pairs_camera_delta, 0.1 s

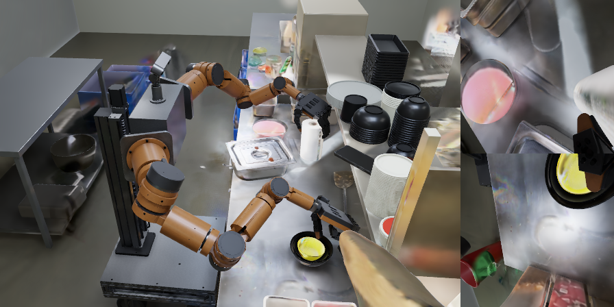R 370 335 1539, -33 83 44, -70 -53 47, 76, tips -96 -68 154, -120 -145 155, -97 -166 151, -37 -90 42, -19 -109 34. L 433 -125 2191, -13 78 62, 98 19 -3, 83, tips -87 57 161, -141 166 139, -105 175 147, -37 90 43, -19 109 34. Base. Camera 1324, 0 -83 -56

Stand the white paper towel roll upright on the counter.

R: position x=+0 y=+0 z=+0 rotation rx=+0.1 ry=-0.1 rz=+0.0 grip=-1 thumb thumb_x=+0 thumb_y=-1 thumb_z=-1 index index_x=+0 index_y=+0 index_z=+0 middle middle_x=+0 middle_y=+0 middle_z=+0 ring ring_x=+0 ring_y=+0 ring_z=+0 little little_x=+0 little_y=+0 little_z=+0 | L: position x=+8 y=+28 z=-42 rotation rx=+0.3 ry=+2.5 rz=+1.7 grip=-3 thumb thumb_x=+0 thumb_y=-1 thumb_z=+0 index index_x=+1 index_y=-1 index_z=+0 ring ring_x=+0 ring_y=+0 ring_z=+0 little little_x=+0 little_y=+0 little_z=+0 | base forward=+0 left=+0 turn_left=+0.0
